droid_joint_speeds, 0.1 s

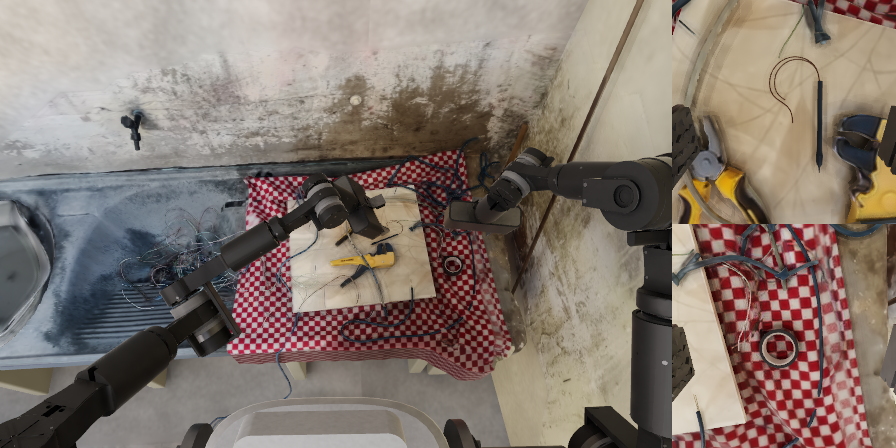R joints 33 91 -72 -88 139 29 53, 524 -325 252, 23 -3 -97, -14 -99 0, 80. L joints -134 -110 148 -66 -32 73 5, 588 -114 195, 17 -49 -85, -93 -36 1, 80. Camera 28 -23 1285, 45 1 -89, -2 -100 -2

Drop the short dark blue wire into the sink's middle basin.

[0.00, 0.00, 0.00, 0.00, 0.00, 0.00, 0.00, 0.00, -0.11, -0.06, 0.29, 0.26, -0.17, -0.29, -0.13, 0.00]
